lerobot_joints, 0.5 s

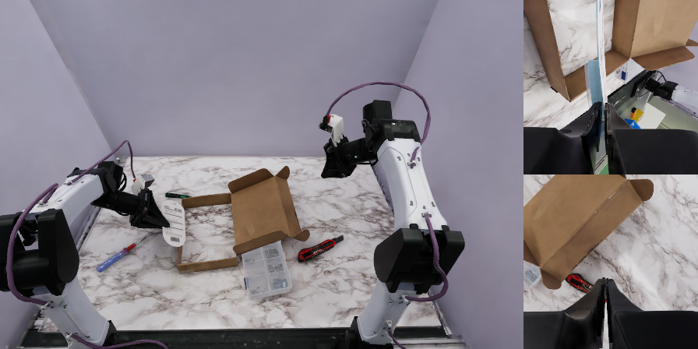R joints -4 102 115 -73 -38 -46, 395 -246 294, 42 60 -68, 80 -60 -2, 0. L joints 8 103 79 -61 50 -7, 322 223 155, 15 -75 -65, 15 -63 76, 2. Camera -126 -44 816, 70 -3 -71, -2 -100 2
{"right_j1.pos": -3.6, "right_j2.pos": 101.7, "right_j3.pos": 115.2, "right_j4.pos": -72.7, "right_j5.pos": -38.3, "right_j6.pos": -46.2, "right_grip.pos": 0, "left_j1.pos": 7.9, "left_j2.pos": 103.1, "left_j3.pos": 79.2, "left_j4.pos": -60.6, "left_j5.pos": 50.3, "left_j6.pos": -7.3, "left_grip.pos": 2}

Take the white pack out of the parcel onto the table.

{"right_j1.pos": -3.6, "right_j2.pos": 101.7, "right_j3.pos": 115.2, "right_j4.pos": -72.7, "right_j5.pos": -38.3, "right_j6.pos": -46.2, "right_grip.pos": 0, "left_j1.pos": 20.6, "left_j2.pos": 105.4, "left_j3.pos": 69.9, "left_j4.pos": -70.9, "left_j5.pos": 54.9, "left_j6.pos": 19.7, "left_grip.pos": 0}
